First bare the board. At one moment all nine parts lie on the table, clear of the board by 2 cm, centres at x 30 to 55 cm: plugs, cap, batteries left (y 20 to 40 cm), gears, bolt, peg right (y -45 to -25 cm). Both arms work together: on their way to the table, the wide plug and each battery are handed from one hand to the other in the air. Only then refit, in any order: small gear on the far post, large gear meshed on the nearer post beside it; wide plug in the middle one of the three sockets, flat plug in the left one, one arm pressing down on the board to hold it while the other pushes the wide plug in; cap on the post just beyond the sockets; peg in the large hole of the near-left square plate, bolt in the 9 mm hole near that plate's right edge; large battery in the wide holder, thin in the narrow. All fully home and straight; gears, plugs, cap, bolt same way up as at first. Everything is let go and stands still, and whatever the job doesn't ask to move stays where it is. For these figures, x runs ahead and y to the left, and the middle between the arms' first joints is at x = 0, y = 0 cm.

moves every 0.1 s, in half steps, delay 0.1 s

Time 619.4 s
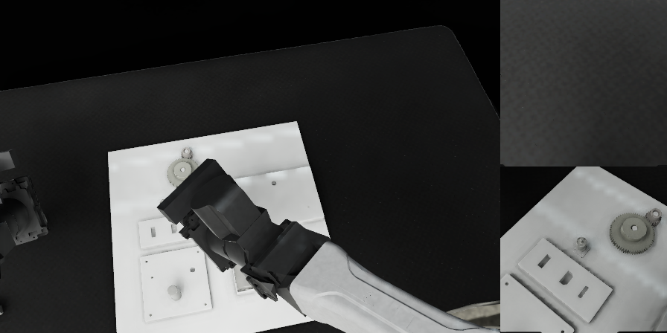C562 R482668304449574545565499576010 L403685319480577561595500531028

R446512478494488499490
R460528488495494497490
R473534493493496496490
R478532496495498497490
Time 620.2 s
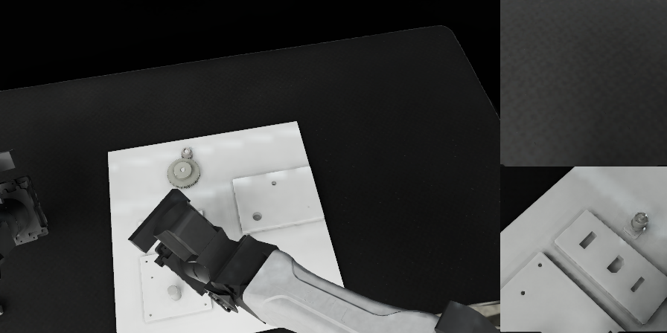C562 R476680297454582535559500581010 L403685319480577561595500531028

R480488507
R480488507
R480488507
R480488507
R480488507
R482488506
R485488502
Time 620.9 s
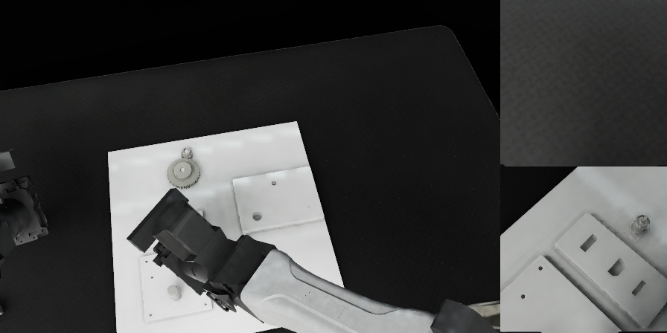C562 R475681298453581535559500581010 L403685319480577561595500531028

R489488501
R493490502
R498494501
R498496501
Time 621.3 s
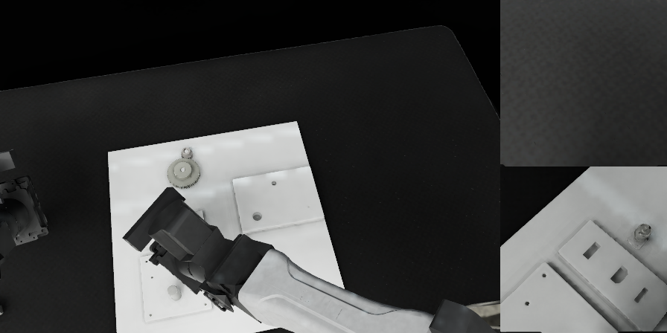C562 R474680298452580535559500581010 L403685319480577561595500531028

hold
hold
hold
hold
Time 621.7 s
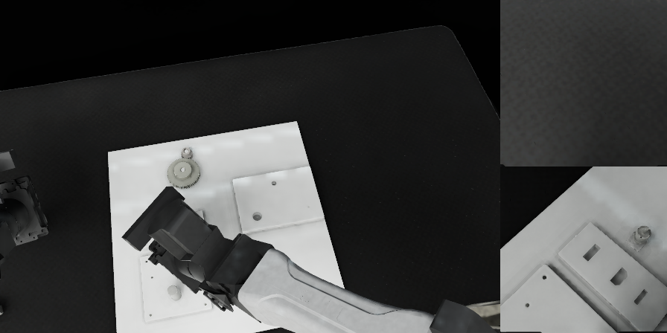C562 R474679298452580535559500581010 L403685319480577561595500531028

R502502500499502498490 L500500500500500500473
R502506499 L500500500500500500473
R502508499 L500500500500500500486
R505516495 L500500500500500500494
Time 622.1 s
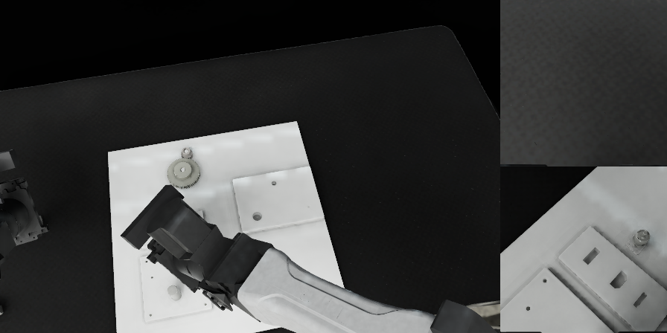C562 R473679298451580536559500581010 L403685319480577561595500531007

R505518495495500495490 L500500500500500500494
R507520496495500495490 L500500500500500500494
R505516495
R505512495
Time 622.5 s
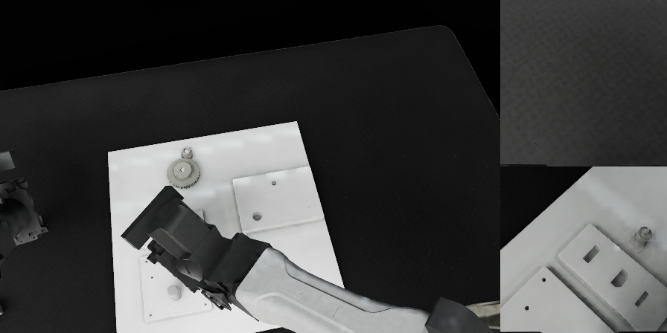C562 R473680298452580535559500580010 L403685319480577561595500531007

R505510495
R507510496
R507510496
R507510496
R507508496
R505508497
R504506499
